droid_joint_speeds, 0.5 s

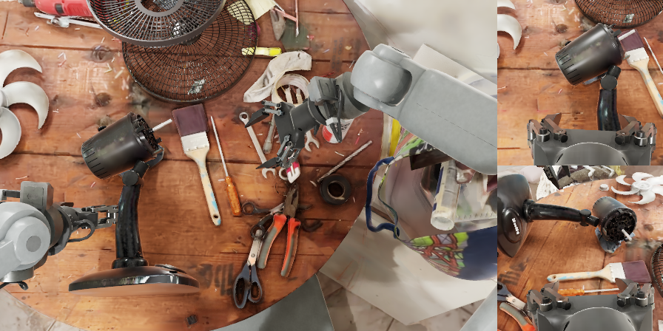R joints 25 28 -79 89 50 -5 -53, 480 -140 180, 3 69 -72, 100 -3 0, 89. L joints -59 -39 114 -116 -129 25 -28, 446 181 182, 33 -21 -92, -35 -93 8, 88. Camera 162 -40 1202, 27 -8 -96, -28 -96 0

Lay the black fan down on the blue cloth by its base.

done
